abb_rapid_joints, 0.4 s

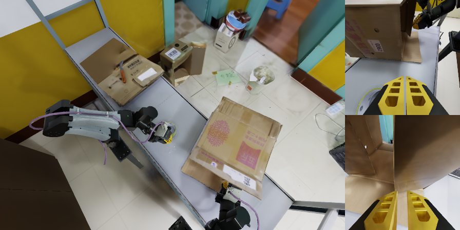R joints -4 66 8 27 -28 -19, 287 -242 83, 79 41 -46, 49 -87 6, 13. L joints -29 60 23 0 32 21, 212 86 129, 34 -79 -51, -91 -41 1, 0. Camera 63 -106 914, 29 33 -90, 75 -66 0
T_ROB_R: MoveAbsJ [-3.6,66.3,8.4,26.6,-27.5,-19.4], vmax, fine, tool0;
T_ROB_R: g_MoveTo 13.2;
T_ROB_L: MoveAbsJ [-28.8,60.2,22.6,0.2,31.7,21.0], vmax, fine, tool0;
T_ROB_L: g_MoveTo 0.0;

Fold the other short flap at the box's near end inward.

T_ROB_R: MoveAbsJ [0.7,75.0,10.0,37.8,-23.6,-18.5], vmax, fine, tool0;
T_ROB_R: g_MoveTo 12.1;
